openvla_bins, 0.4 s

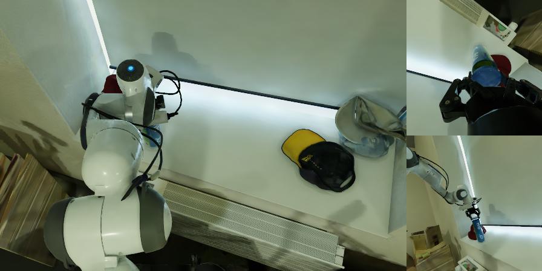R -202 -84 1244, -4 25 97, -99 15 -8, 79. Camera 1282, 0 -46 -89

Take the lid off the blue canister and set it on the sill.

128 128 127 128 128 128 114
